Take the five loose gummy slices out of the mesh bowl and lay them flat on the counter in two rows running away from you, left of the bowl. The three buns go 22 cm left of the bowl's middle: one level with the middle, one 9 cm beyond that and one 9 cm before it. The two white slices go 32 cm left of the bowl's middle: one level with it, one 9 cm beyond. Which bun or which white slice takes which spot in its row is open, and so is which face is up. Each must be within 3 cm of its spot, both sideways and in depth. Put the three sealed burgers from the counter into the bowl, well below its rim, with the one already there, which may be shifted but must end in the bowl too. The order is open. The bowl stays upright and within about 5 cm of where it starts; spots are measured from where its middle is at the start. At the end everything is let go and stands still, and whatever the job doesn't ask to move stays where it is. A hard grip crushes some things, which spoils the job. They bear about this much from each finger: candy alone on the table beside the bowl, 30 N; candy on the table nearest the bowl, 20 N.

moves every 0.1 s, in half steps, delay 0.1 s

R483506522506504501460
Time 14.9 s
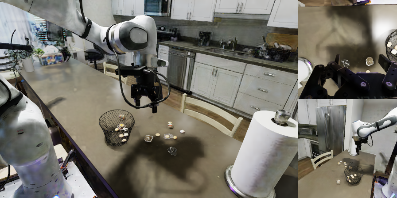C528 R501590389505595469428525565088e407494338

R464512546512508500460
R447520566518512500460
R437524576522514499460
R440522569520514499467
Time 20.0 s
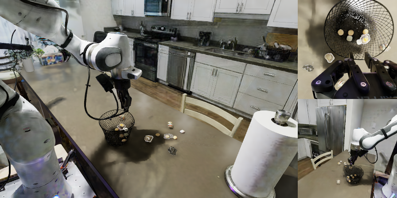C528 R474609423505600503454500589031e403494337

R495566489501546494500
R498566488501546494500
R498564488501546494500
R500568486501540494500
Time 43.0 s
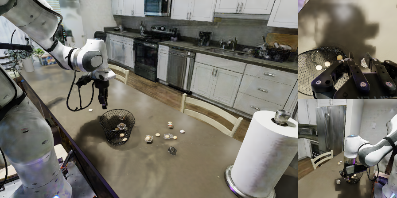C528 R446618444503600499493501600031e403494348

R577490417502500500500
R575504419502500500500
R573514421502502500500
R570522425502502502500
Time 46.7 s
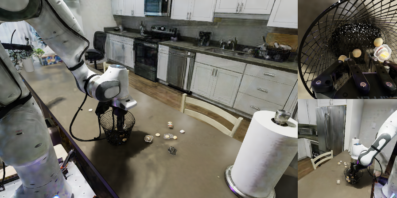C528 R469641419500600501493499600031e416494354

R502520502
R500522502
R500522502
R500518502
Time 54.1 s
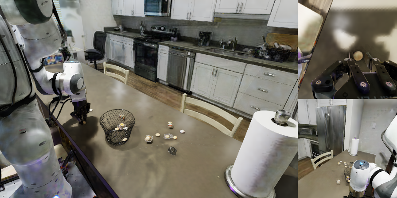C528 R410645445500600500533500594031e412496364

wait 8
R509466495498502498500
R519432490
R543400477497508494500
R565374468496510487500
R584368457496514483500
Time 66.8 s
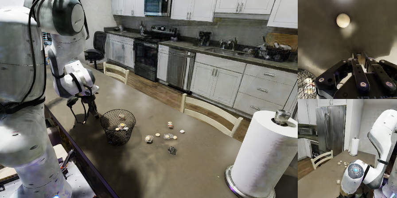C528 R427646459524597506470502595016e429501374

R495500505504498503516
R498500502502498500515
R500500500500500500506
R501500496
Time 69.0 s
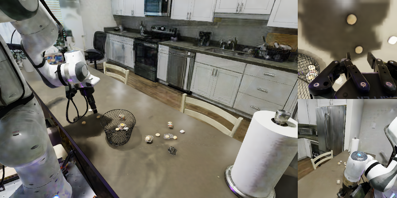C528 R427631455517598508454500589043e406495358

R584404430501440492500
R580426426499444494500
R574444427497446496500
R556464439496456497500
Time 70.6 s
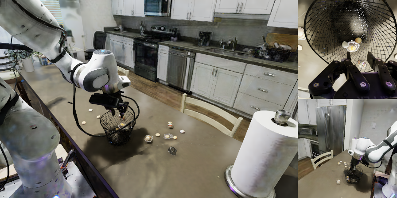C528 R465623430509598519405503530043e406494337

R514540514498486498500
R512536514500488500500
R512532514500490500500
R513528512500490500500
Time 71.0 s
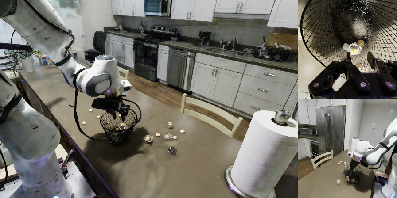C528 R466628430509598519403503526043e410494342

R513524512500492500500
R512524514500492500500
R510522513500492500500
R510518513500492500500
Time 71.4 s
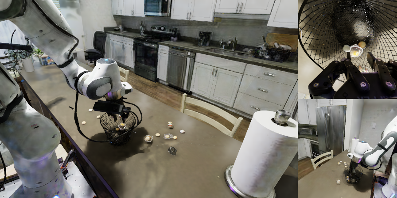C528 R466631430508598519403503524043e413493345

R509512511500494500500
R509508511500494500500
R509504511
R509504511
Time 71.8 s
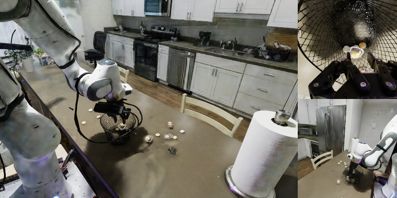C528 R467633430508598519403503524043e414493346

R509504511
R509504509
R505504507
R503504504
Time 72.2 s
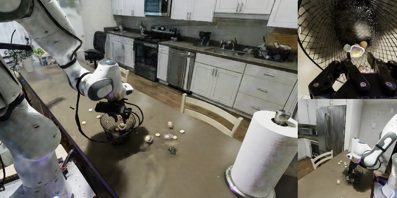C528 R467633431508598520402503522043e415493347

hold
hold
hold
hold
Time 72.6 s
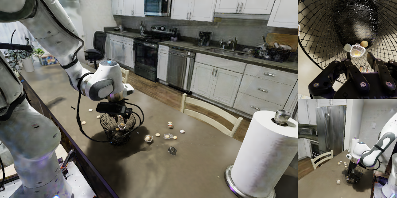C528 R468633432508598520402503521043e416494348

R498496498
R498496498
R498496498
R498496498
R498496498
R498496498
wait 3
R499500496
R497502496
R497502496
R499502496
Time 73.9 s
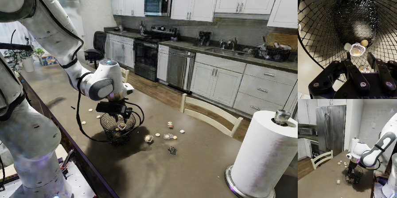C528 R468633432508598520402504521043e415494348

hold
hold
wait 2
R499508504502500502500
R499516506504500503500
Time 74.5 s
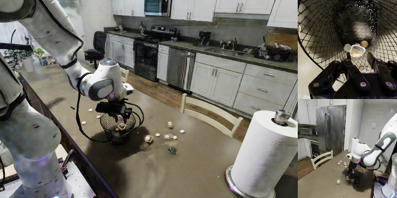C528 R468633432508598520402503522043e415494348

R501526510505498505500
R502534512506496503500
R507540511
R509542509
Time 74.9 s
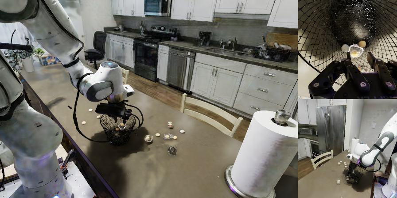C528 R467635432505597523402499522043e417494349

R511540508
R511532508
R513530510
R513528510
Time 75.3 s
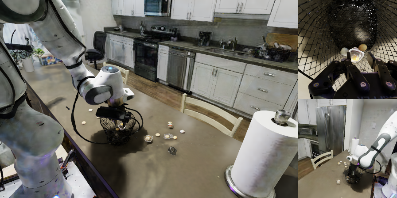C528 R466639432504597523402499522043e419494353

R513528512
R513526512
R515520512
R515516512
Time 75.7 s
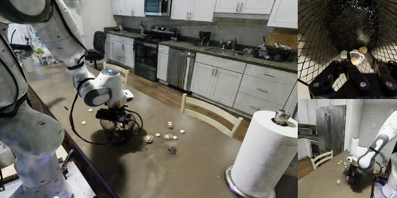C528 R466641432504597523402499522043e420494355

R517512512
R517510512
R515510512501498496468
R513510510500498498468
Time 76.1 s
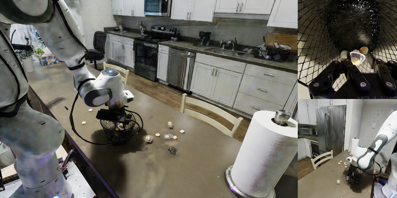C528 R467642432504597523402499521042e421495357

R507510507500500498472
R505506505500500500482
R502504500500500500488
R498504498498500500488
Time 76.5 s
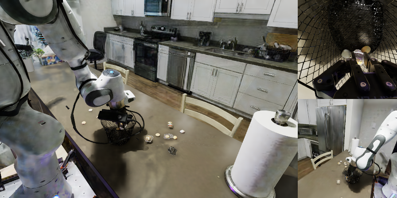C528 R468643434505597524402500521024e422495359

R499504496498500500488
R497504496
R497504496
R497504496
R497504496
R497504496
R497504496
R497504496
R497504496
R497504496
R497504496
R497504496
R497504496
R497480490
R496458483
R493432475
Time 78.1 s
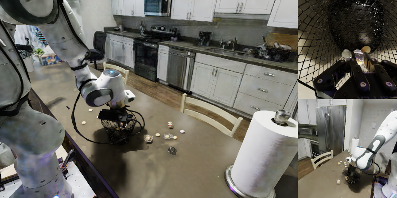C528 R468642434506597523402501519023e421495358

R490408466
R487390462
R481382457
R480382451
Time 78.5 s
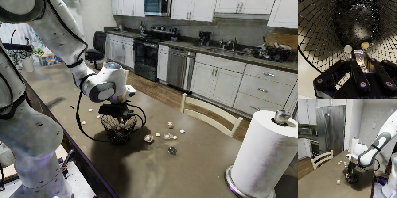C528 R469634433505597523402500519023e417494349

R481386447
R484392441498498500490
R486398438496492499490
R489424428494482499490
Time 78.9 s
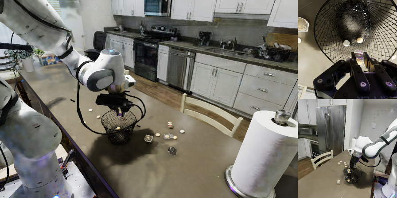C528 R467617428503597523401499517023e407495332

R496448421492476497490
R502496426490470497490
R502538436490468497490
R499568449488466498490
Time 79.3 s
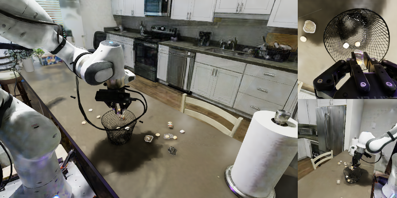C528 R468613421501598521400499506023e403497324

R501584462488466498490
R503590478488464496490
R504588486490466497490
R503566492492474497490
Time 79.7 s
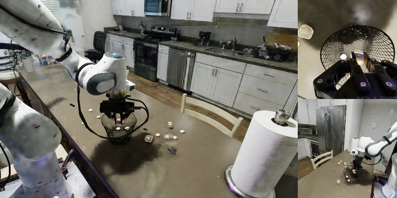C528 R467625416497599516401499489023e408495329

R505556495494478497490
R504544497494480497490
R504538499497482496500
R504532501496484497500
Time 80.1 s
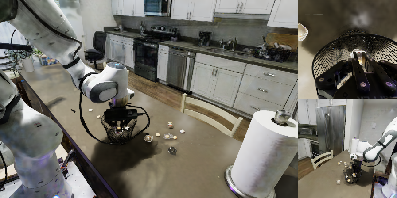C528 R467635415496599512403499478016e415494338

R504520501498488498500
R504514503500492498490
R506510503500494498490
R503510504
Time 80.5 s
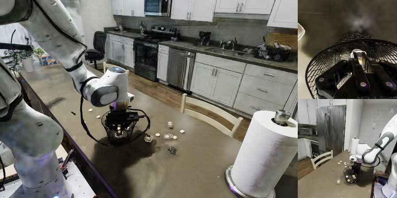C528 R467640415497599509404499472015e418494343

R503510504502496498490
R501512504502496500490
R500516500
R498516500
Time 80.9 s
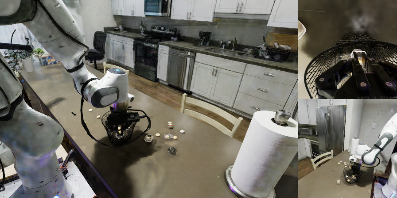C528 R468641415497599510405500470015e419494345

R496514497
R496514497
R497514496
R497514496
R497514496
R497514496498500500527
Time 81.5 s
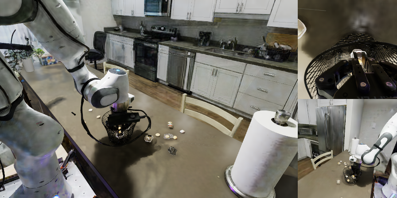C528 R468641416497599511405500470015e419494345

R497514496498500500527
R497514496498500500526
R496510497498500500517
R496500501500500500507
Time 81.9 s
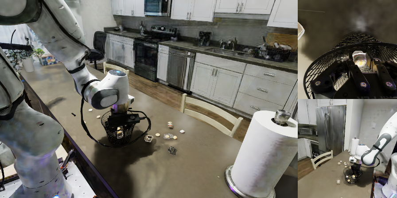C528 R468643415497600509405500469039e420494347

R497494504
R499490506
R499490506
R497490504
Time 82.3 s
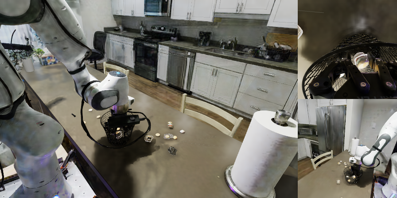C528 R468644415497600509405500469043e421494348

R497490504
R496492501
R496494499
R497498496
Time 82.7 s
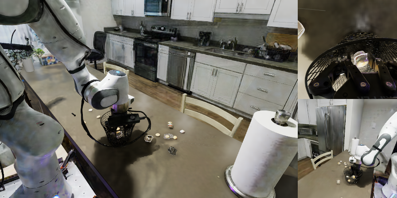C528 R468643416498599510405501469043e421494348

R495500493
R495502493
R495502493
R497502494
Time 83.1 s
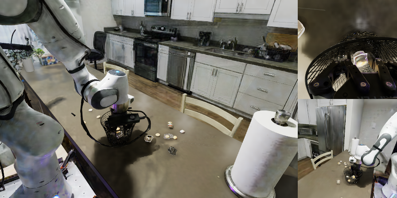C528 R468642416497599510405501469043e420494347

hold
hold
hold
hold
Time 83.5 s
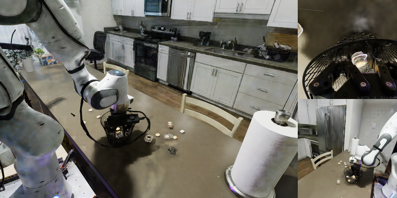C528 R468643415497599510405500469043e420494347

hold
R502480502
R499460504
R495452524502500500500
R491450541504500499500
R493464539
